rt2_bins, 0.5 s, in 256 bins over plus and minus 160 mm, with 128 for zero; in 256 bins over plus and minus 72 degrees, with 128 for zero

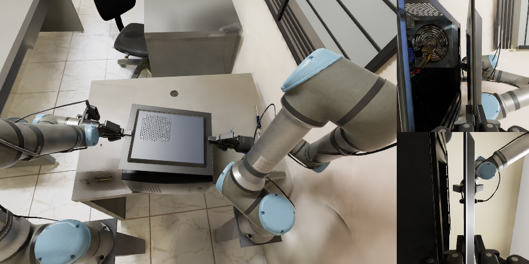R 328 -166 210, 20 98 8, -1 -8 100, 14. L 368 163 250, -12 -98 -14, -1 -14 99, 6. Camera -60 -14 980, 48 -12 -87, -13 -99 6

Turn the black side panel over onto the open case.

0 124 108 131 127 128 128 214 128 128 128 128 128 128 255
